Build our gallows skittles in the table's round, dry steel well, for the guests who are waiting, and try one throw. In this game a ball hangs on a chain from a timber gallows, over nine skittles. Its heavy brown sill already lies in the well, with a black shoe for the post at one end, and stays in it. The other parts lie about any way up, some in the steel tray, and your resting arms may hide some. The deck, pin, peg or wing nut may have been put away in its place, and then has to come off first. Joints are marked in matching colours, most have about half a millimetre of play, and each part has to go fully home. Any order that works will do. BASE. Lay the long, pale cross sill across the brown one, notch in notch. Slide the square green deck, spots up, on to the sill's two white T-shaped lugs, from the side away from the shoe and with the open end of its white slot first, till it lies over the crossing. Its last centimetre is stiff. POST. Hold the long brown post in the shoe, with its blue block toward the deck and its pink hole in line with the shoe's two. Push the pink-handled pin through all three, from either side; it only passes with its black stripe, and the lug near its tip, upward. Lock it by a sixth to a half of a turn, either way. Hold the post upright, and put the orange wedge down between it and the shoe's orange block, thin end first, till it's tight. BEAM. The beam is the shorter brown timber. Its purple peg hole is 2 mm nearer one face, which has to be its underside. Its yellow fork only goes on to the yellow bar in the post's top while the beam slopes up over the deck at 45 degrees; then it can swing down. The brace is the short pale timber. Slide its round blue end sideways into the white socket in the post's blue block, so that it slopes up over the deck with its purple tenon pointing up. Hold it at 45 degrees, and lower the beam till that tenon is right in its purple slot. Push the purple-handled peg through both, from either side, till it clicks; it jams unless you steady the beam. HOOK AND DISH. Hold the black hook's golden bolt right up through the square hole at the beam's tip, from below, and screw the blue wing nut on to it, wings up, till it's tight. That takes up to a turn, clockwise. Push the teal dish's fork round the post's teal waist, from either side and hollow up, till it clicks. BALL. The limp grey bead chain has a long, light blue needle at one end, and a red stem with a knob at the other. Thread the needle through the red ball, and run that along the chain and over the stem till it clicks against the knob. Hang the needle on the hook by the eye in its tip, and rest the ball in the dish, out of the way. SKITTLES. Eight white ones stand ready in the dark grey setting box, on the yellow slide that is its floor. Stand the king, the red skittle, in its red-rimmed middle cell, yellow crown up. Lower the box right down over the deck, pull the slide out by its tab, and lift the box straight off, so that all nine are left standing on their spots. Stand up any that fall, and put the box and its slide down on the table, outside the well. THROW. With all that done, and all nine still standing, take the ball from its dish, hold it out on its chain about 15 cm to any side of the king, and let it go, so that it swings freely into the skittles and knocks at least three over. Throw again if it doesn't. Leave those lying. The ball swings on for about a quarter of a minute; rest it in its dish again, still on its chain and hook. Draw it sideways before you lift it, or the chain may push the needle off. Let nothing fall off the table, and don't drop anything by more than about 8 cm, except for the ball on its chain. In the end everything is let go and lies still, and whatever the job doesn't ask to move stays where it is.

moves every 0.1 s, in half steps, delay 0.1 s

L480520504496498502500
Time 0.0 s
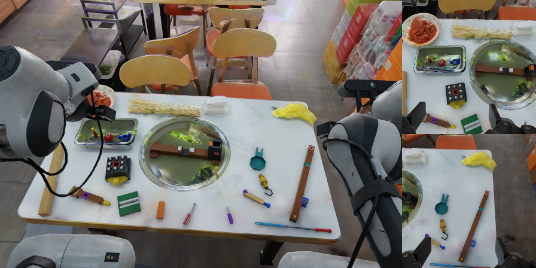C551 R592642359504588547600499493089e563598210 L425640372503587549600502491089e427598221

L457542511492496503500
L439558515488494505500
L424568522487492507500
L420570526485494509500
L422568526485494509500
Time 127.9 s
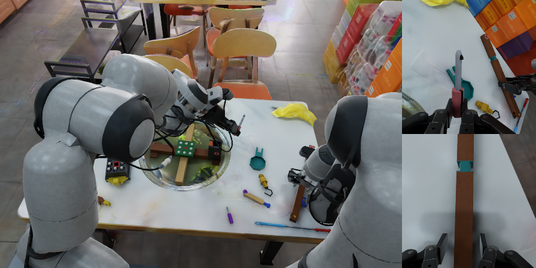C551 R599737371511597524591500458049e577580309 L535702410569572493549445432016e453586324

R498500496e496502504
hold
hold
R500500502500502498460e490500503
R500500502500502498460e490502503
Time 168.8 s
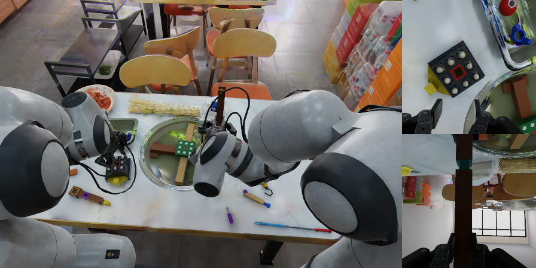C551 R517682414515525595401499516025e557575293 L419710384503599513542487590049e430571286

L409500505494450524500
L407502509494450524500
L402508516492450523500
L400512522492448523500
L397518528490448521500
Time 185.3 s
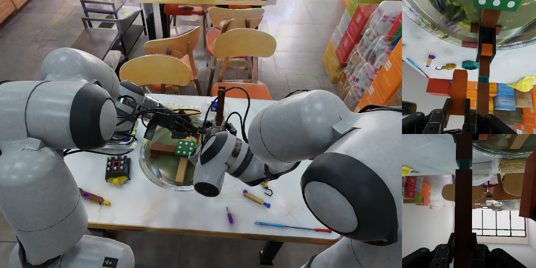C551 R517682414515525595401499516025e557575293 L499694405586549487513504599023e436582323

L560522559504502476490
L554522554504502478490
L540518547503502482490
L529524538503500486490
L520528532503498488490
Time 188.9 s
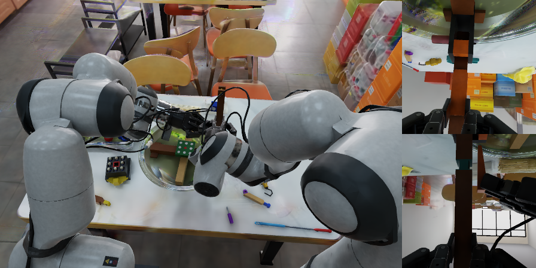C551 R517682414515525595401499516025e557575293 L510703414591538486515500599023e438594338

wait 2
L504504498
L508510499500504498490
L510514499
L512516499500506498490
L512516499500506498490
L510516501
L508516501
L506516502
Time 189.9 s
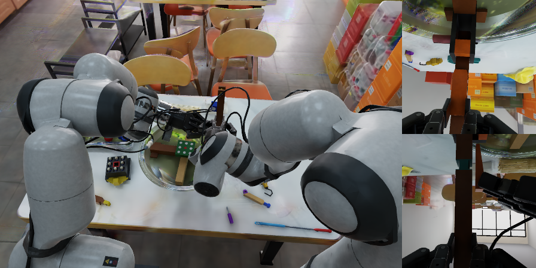C551 R517682414515525595401499516025e557575293 L511703413591538486515500599023e438594338

L506514502
L506514502
L506514502
L506510504
L504504506
L502500504
hold
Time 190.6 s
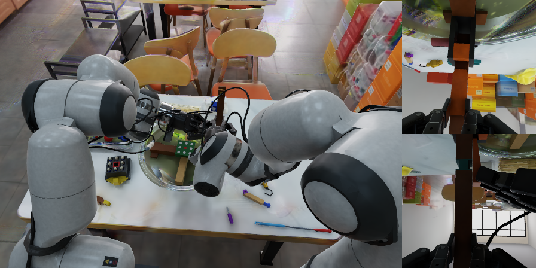C551 R517682414515525595401499516025e557575293 L512705414592537484517500599023e439596340

L498496500
L496496498
L496498498
L496498498
L496502496
L496508496
L496508496
L496508496
L496508498
L496506498
L496506498
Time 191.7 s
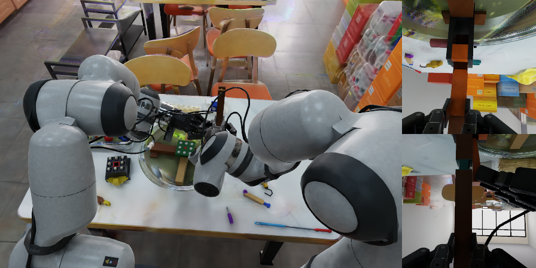C551 R517682414515525595401499516025e557575293 L512706414591537484518500598023e439596340

L496504498
L496502500
hold
hold
hold
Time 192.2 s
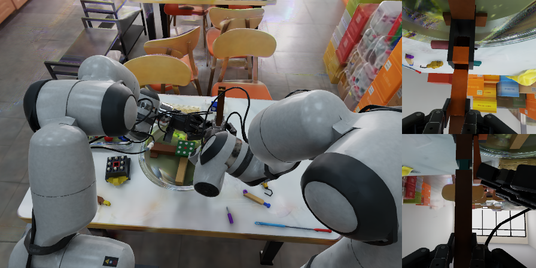C551 R517682414515525595401499516025e557575293 L511706414591537484517500598023e439597341

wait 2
L502504500502498500490
L502508500
L502508500
L502506502
L502504504
L504502506
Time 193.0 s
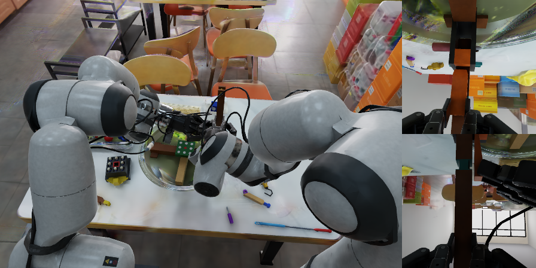C551 R517682414515525595401499516025e557575293 L511707413591537484518500598023e439597341

L504502504
L504500504
L506500504
L506500502
L504500502
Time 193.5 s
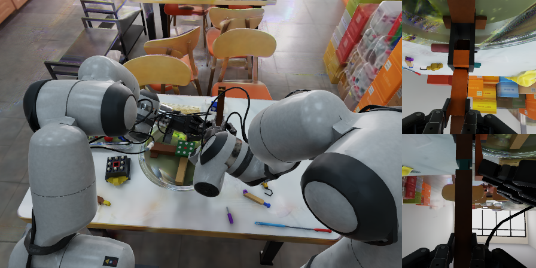C551 R517682414515525595401499516025e557575293 L511708414591537485517499599023e439597341

L504500500
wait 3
L502502500
L500506500
L500508500
L500508500
L502508502
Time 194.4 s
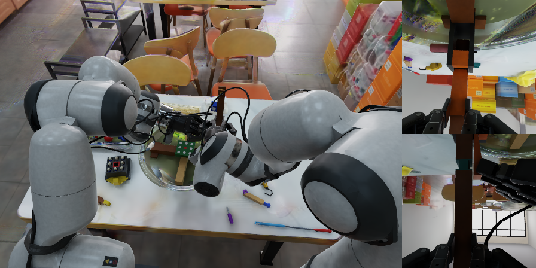C551 R517682414515525595401499516025e557575293 L512708413592537485517499599023e439597341

L502508502
L502508502
L502508502
L502510504
L502514504
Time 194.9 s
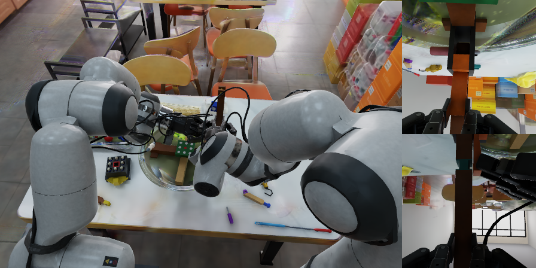C551 R517682414515525595401499516025e557575293 L512710413592537485516499599023e439598342

L502514502
L502518502
L502522502
L502518502
L504520502
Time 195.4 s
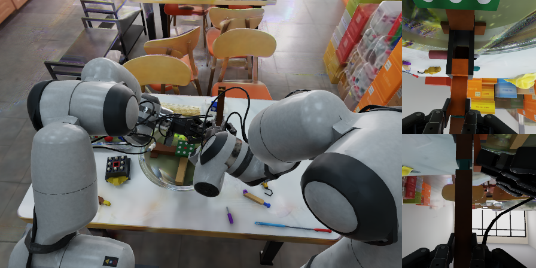C551 R517682414515525595401499516025e557575293 L512712413592537486516499599023e439598342

L504520500
L504518500
L504518500
L504520500
L502518500
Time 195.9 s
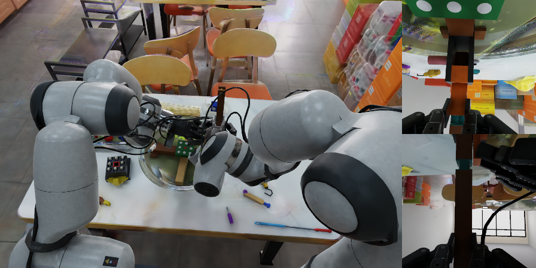C551 R517682414515525595401499516025e557575293 L512715413592537486515499599023e439600344

L502520500
L502522500
L502518500
L502520500498502502490
L500522500
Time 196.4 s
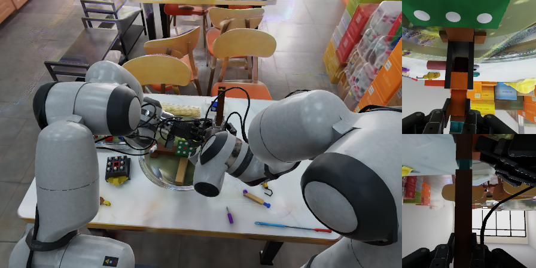C551 R517682414515525595401499516025e557575293 L512717413592537486515499599023e439601345

L498524500500502504490
L496528500500502506490
L494532498499502508490
L494538498499502508490
L492542497499502510490
L490548497499502510490
L490552497499502512490
L488558495499502512490
L488558495499502512490
L488556495499502512490
L500500500500500500490
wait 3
R500498500500500500516
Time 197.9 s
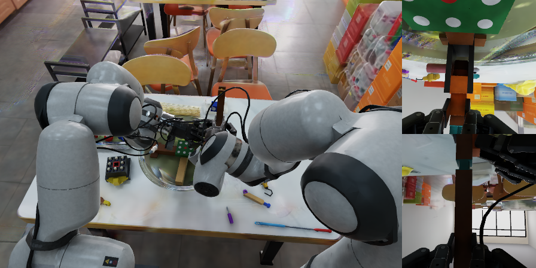C551 R517682414516525595401499516025e558575293 L512718414592538486515499599023e440602345

R500498500500500500516 L502500502500502500490
R497494486500500500516 L500510500500502502490
R495498465498500500510 L496520500500502504490
R499518442492500501500 L494530500500502506490
R504530428490500501500 L492540497499502508490
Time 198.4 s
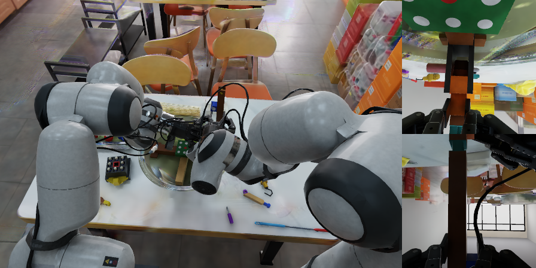C551 R515676414516521596401499516041e558574289 L512718414592538486515499599023e440602345

R504532420490500499500 L490550497499502512490
R505530416490498499500 L488560495499502514490
R507534430490498499500 L484570495499502516490
R514538449490500499500 L483582493499502518490
R523544466490502499500 L481592492498502520490
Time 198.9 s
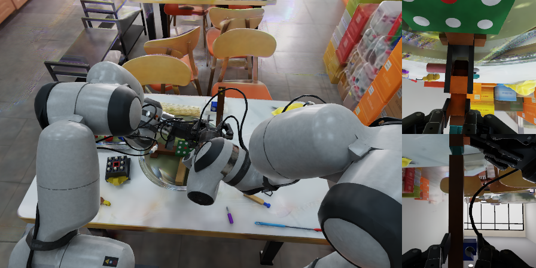C551 R513673405514520597401499515041e559573283 L512718414592538486515499599023e440602345

R524548474488502499500 L479602490498502522490
R524552476488502501500 L477612490498502524490
R522552478488502501500 L473622488500502528490
R520546479490502501500 L473622488500502526490
R511534489492502503500 L473622488500502526490
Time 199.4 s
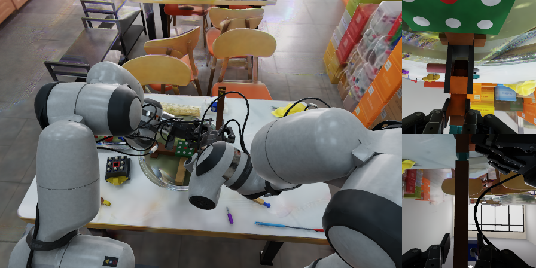C551 R515677402515523596401501516041e559572282 L512718414592538486515499599023e440602345

R504520496494502504500 L473622488500502526490
R500510502 L473622488500502526490
R500504506 L479600490498502522490
R500502506 L483580493499502518490
R500500506 L483580493499502518490
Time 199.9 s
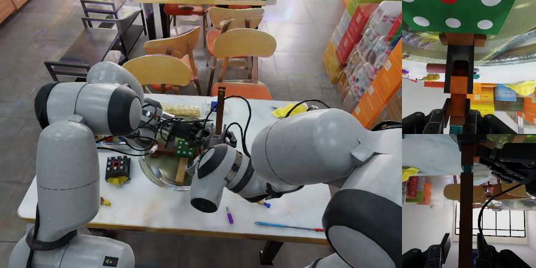C551 R516679401516526595401500516041e559572282 L512718414592538486515499599023e440602345

R498500506 L486564495499502514490
R496500506 L490550495499502512490
R496500506 L492540497499502508490
R496500506 L492540497499502508490
R496502504 L494532498500502506490
R498502504 L496524500
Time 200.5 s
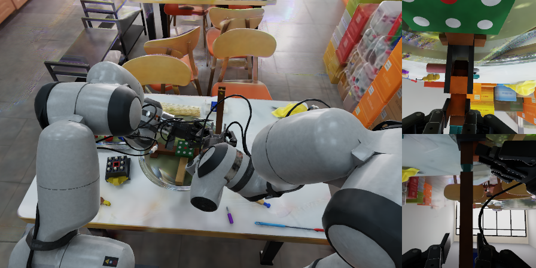C551 R516678402516526595401499517041e559572282 L512718414592538486515499599023e440602345

R498504502 L496518500500502504490
R498504502 L498512500
R498504502 L500506500500502502490
L500502502500502500490
L502498502
hold
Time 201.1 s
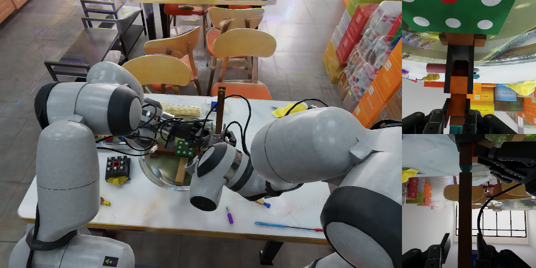C551 R515679402516526595401499517041e559573283 L512718414592538486515499599023e439602345

hold
hold
hold
hold
hold
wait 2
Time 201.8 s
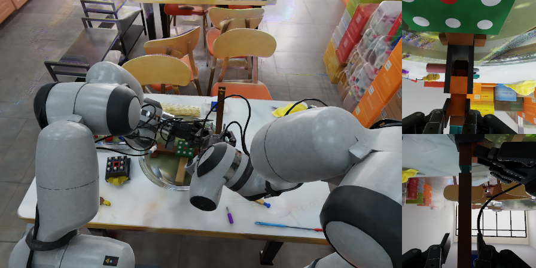C551 R515679402516526595401499517041e559573283 L512718414592538486515499599023e439602345

hold
L502498502498502500516
L502498502498502500516
L486492505498500500516
L469488506498500500509
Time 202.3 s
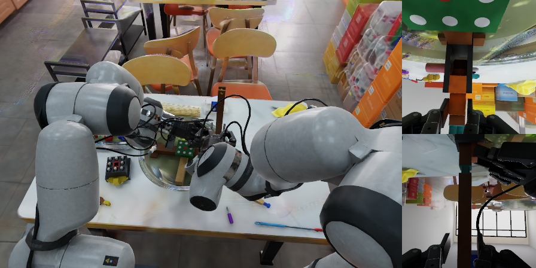C551 R515679402516526595401499517041e559573283 L513717415591538486516498599039e438602345

R498514498489504493500 L450486502
R496530498473508486500 L436482499
R490546497460514479500 L432478499494498500500
R484556501454514478500 L430474496494498500500
R480556502455512480500 L421472482498500504500
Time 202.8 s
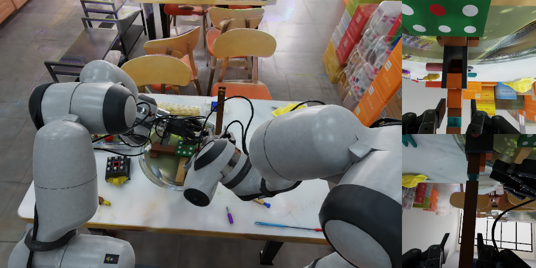C551 R516683401525537589403511522041e558573285 L505716417592537486516497599039e436601345

R478556502459510483500 L410470467499500508500
R480556500463510485500 L401468454503500512500
R480542500473506490500 L421470454501498510500
R480540498475506490500 L420468446503498510500
R480540496473508488500 L417470439503500510500
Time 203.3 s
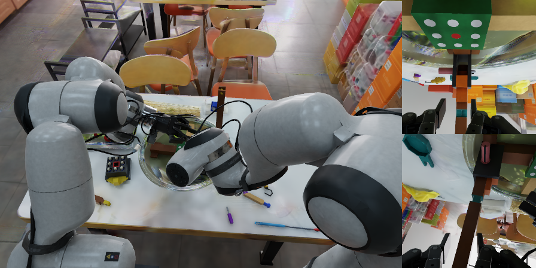C551 R515690402534552578406524525041e556575291 L492713416589543486517497598039e432598342

R482540495469508486500 L405472434505500512500
R482532495477506488500 L422476442505500508500
R480532494477506488500 L420476442505498508500
R483536493473508486500 L417478437507500511500
R483538491469510484500 L407478434507500511500
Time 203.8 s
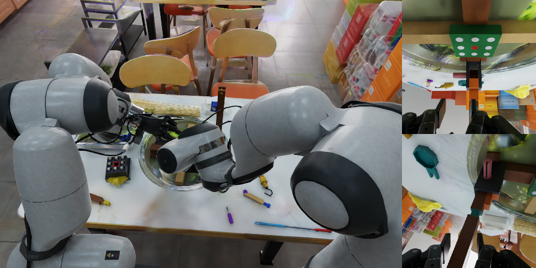C551 R514695402542560568410535525041e553577297 L478711410586550486519496598039e429592336

R480530494477508488500 L426480444507500509500
R478534494475508488500 L424478444507498509500
R481538492473508488500 L420480440507500511500
R481540490469510486500 L411482435507500513500
R481532492475508488500 L428484444507500509500
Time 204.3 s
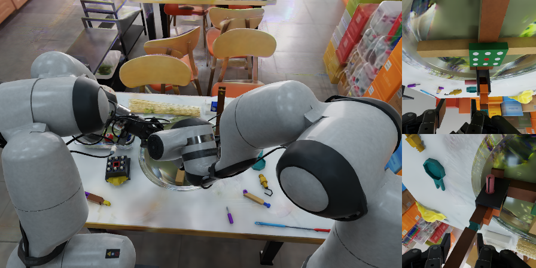C551 R513700402550566555414545524041e550581304 L464710404582556486521494598039e427588331

R478532494475508488500 L426484444507498509523
R481536492471508486500 L422486442507500511523
R481538490467510485500 L413486437507500513521
R479532490475508488500 L432486446507498509509
R477534492475508488500 L430486446507498509500
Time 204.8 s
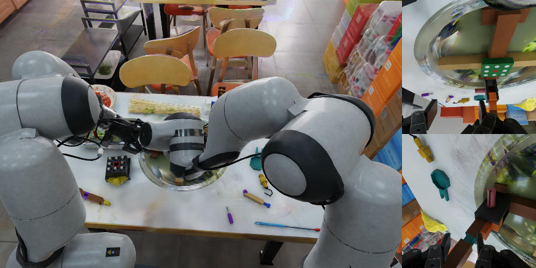C551 R512705402559569542419555521041e546586311 L450709399577562487522493597062e424584326

R477536488471508488500 L426488442507500509500
R477538486467510485500 L415490437507500511500
R479530490473508490500 L434488445505500508500
R479532492473508490500 L432490445505500508500
R481536490471510488500 L432490443505500508500
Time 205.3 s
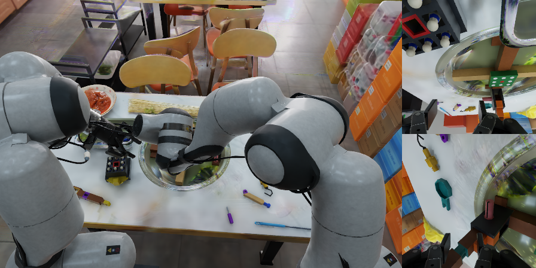C551 R511710402565570529425564517041e542593319 L436709394573568487524493597062e422582322

R481538488467510485500 L420494440505500510500
R479532488473508490500 L440492447506500506500
R485540491482506495500 L436492445506500506500
R492544493488504497500 L434494443505502508500
R503548492492502499500 L423496438505502510500
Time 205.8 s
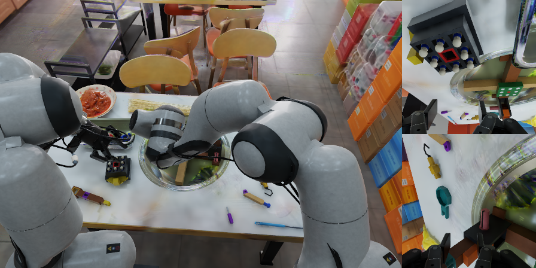C551 R511717401571569517429570512041e538601325 L421710388566573486527494596062e420581319

R503534492494500500500 L444494447506500506500
R498522494 L442494445506500506500
R492512495 L438496443506500506500
R490506495 L427500438505502508500
R490504495 L444496447506500506500
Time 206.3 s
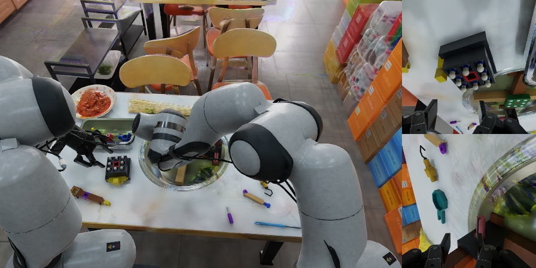C551 R512720401571568516430570511041e538603327 L409711383562577486528495596062e418580317

R490504495 L442498447504500506500
R492504495 L440500445503502508500
R494502496 L428502442503504508500
R496502496 L448498452504502504500
R498502498 L444500451504502504500
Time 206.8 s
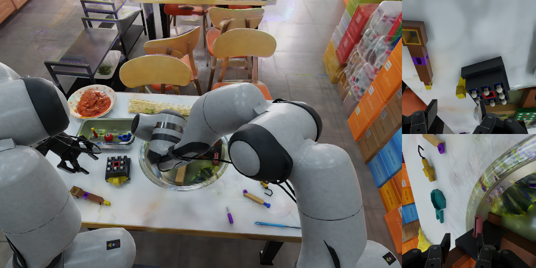C551 R511720401571569517429570510041e537603327 L395713377556581485530497595062e415580316

R500502498 L436504451504502506500
L424508448501504508500
L441506457502502506500
L443512459502502506500
L447518462500502506500
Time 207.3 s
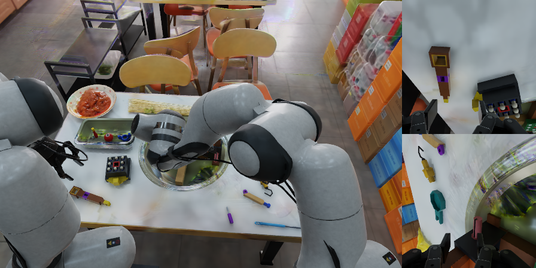C551 R511721400571569516429570510041e537603327 L383714372551585485531498595062e413580315

L447522460500504504500
L451522462500504504500
L460518467
L476522472
L490524475
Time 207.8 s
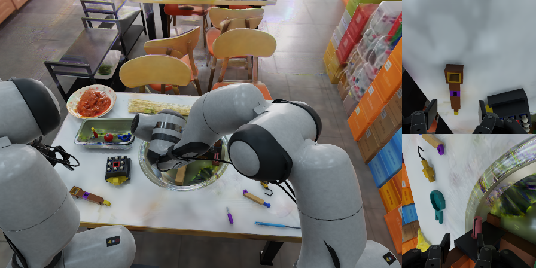C551 R511721400571569516429570510041e537603327 L375717369547587484532500595062e412582317

L498526476
L500526476
L502524478
L504524478
L506522480
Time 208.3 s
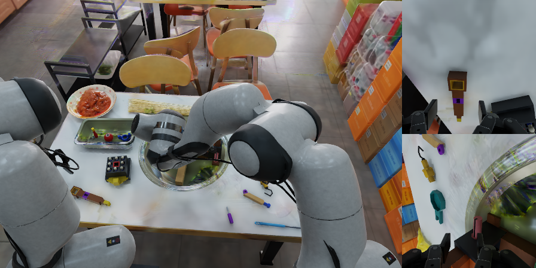C551 R511721400571569516429570510041e537603327 L374721367546587482534501594062e411583319

L505516482
L507512485
L509506485
L509504487502498494500
L509504487502498494500
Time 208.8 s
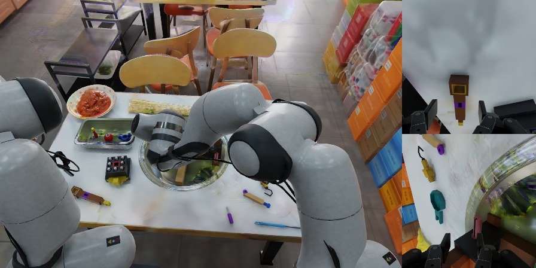C551 R511721400571569516429570510041e537603327 L374723367546587482534502594062e410584320

L509504487502498494500
L509502487502496496500
L507502489
L507498491
L504496496
L504496500
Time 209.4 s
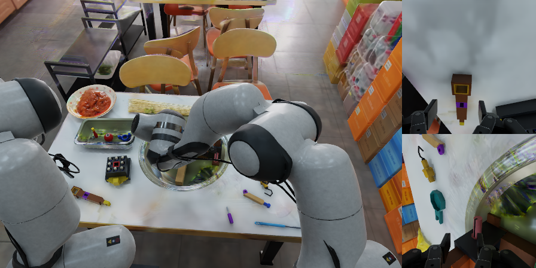C551 R511721400571569516429570510041e537603327 L374724365548586483533501594062e410584320

L504494502
L504494502
L504494502
L504494502
L502496502
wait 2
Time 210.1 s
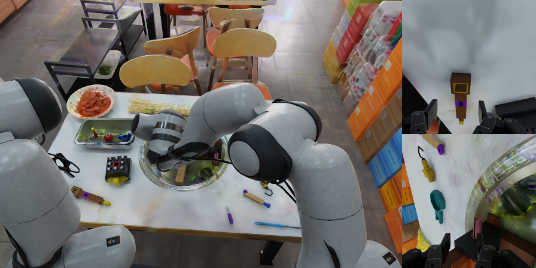C551 R511721400571569516429570510041e537604327 L375723365548586483533500594062e410583320

hold
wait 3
R512522503502500500500
R520540504504500500500
R520544504
R522550506506498500500
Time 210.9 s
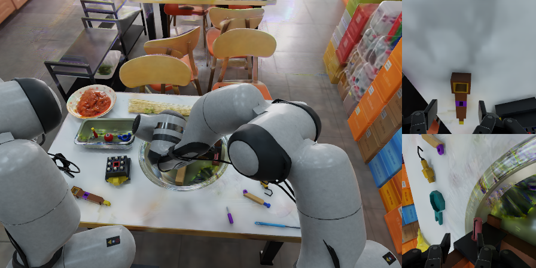C551 R513724400571569515430570510041e537605328 L375723365547586484533500594062e410583319

R519548508508498501500
R517542507508498501500
R517536509510496501500
R513526511510496501500
R511520511512496501500
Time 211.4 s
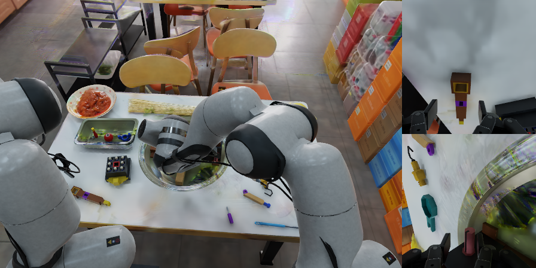C551 R515731401571569513430571509041e537608330 L375723365547586484533500594062e410583319

R511518509512496501500
R511520509510496501500
R513522509510496501500
R515524509510496501500
R513520509510496501500
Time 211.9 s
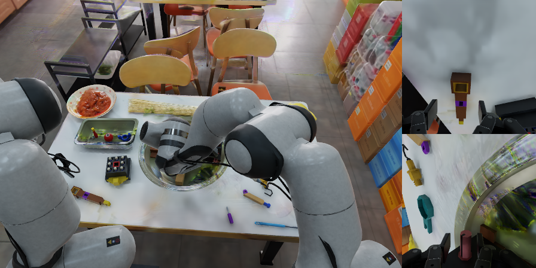C551 R516733401571569514430570509041e537609331 L375723365547586484533500595062e410583319

R509514507510496501500
R508508507512496501500
R506506506512496501500
R506504506512496501500
R506504502508498501500
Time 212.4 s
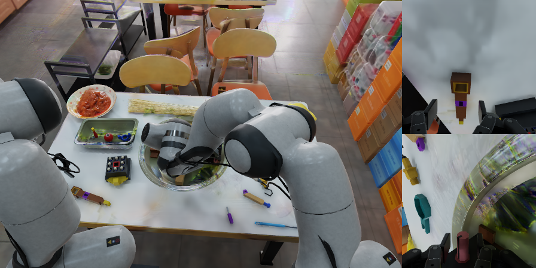C551 R517735402571569516429570510041e537609331 L375723365547586484533500595062e410583319

R506500500
R504496500
R502494500
R500492498
R498492498
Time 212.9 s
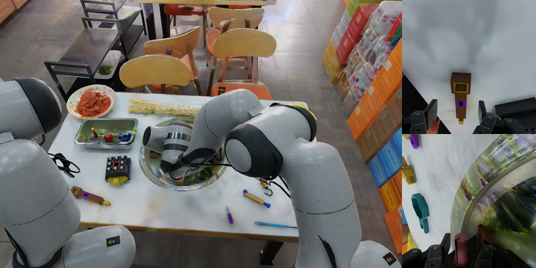C551 R518736402571569518429570511041e537609331 L375723365547586484533500595062e410583319

R498492498
R498496498
hold
hold
hold
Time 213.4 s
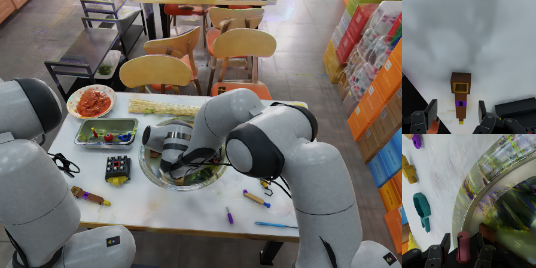C551 R517735402570569518429570511041e537608331 L375723365547586484533500595062e410583319

hold
R500502500500500500460
R500502500500500500460
R500502500500500500460
R500500500500500500477
R500500500500500500483
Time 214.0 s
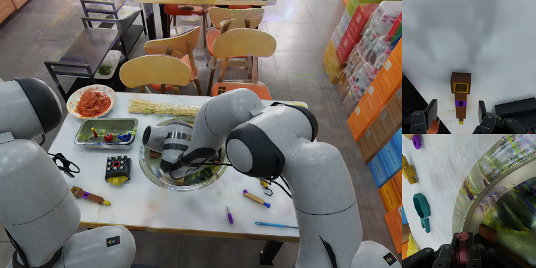C551 R518735402570569518429570511016e538608331 L375723365547586484533500595062e410583319

R500500500500500500483
R500500500500500500483
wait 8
R496498500503500514490
R494494502506500531490
R494494502507498545490
R494494500508498553490
R494494500508498555490
